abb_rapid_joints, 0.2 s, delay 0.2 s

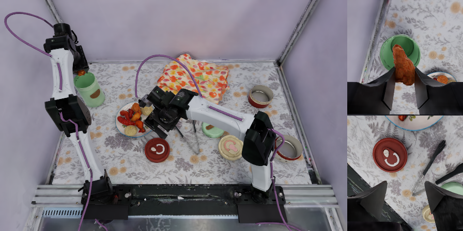R joints 57 112 102 -55 -1 0, 235 66 158, 22 36 -91, 84 -53 -1, 76. L joints 15 128 139 -68 -3 -6, 494 444 223, 51 20 -84, 36 -93 0, 32. Camera -176 19 937, 52 2 -86, 0 -100 -2
T_ROB_R: MoveAbsJ [57.3,111.9,101.7,-55.2,-0.7,-0.1], vmax, fine, tool0;
T_ROB_R: g_MoveTo 75.7;
T_ROB_L: MoveAbsJ [14.9,127.8,138.6,-68.3,-3.1,-5.7], vmax, fine, tool0;
T_ROB_L: g_MoveTo 31.9;

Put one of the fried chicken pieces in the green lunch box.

T_ROB_R: MoveAbsJ [60.2,114.3,100.1,-45.9,5.7,14.8], vmax, fine, tool0;
T_ROB_L: MoveAbsJ [17.2,137.4,153.9,-75.9,-0.5,-1.9], vmax, fine, tool0;
T_ROB_L: g_MoveTo 0.0;
